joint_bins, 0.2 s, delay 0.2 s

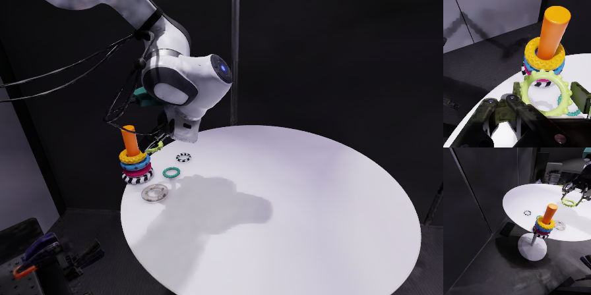R joints -13 21 12 -120 44 115 43, 513 135 176, -21 69 -70, 95 30 1, 66. Camera 205 -498 539, 59 64 -49, 72 -69 -2

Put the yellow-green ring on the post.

135 127 132 128 132 133 134 76
